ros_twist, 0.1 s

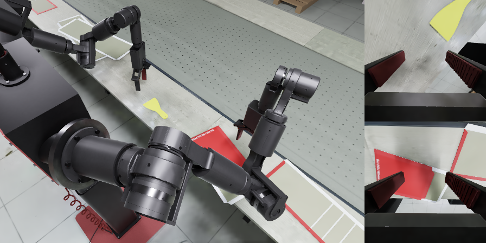R 439 -436 120, 1 0 -100, 2 -100 0, 86. L 384 176 59, -12 -7 -99, -83 -55 14, 86. Camera -74 -587 893, 42 43 -80, 71 -70 0

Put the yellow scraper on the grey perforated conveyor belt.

right_twist: {linear: {x: 0.000, y: 0.000, z: 0.000}, angular: {x: 0.00, y: 0.00, z: 0.00}}
right_gripper: {position: 0.086}
left_twist: {linear: {x: -0.054, y: -0.351, z: -0.065}, angular: {x: 0.01, y: -0.22, z: -1.37}}
left_gripper: {position: 0.086}
